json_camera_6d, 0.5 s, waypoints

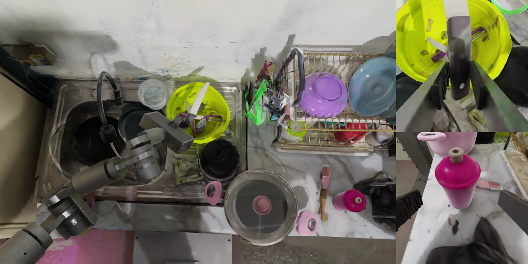R 607 233 1071, -81 13 58, 6 -95 29, 96. L -51 -19 1132, 40 -15 91, 78 57 -24, 24. Camera 1362, 0 -26 -96
{"right": {"position": [0.607, 0.233, 1.071], "rotation": [-0.588, -0.271, -0.762, 0.059, -0.954, 0.294], "gripper": 0.096}, "left": {"position": [-0.051, -0.019, 1.132], "rotation": [0.480, -0.806, -0.347, 0.783, 0.572, -0.244], "gripper": 0.024}}

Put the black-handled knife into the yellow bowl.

{"right": {"position": [0.607, 0.233, 1.071], "rotation": [-0.589, -0.273, -0.761, 0.060, -0.953, 0.296], "gripper": 0.096}, "left": {"position": [-0.023, -0.036, 1.188], "rotation": [0.527, -0.747, -0.404, 0.741, 0.637, -0.212], "gripper": 0.000}}
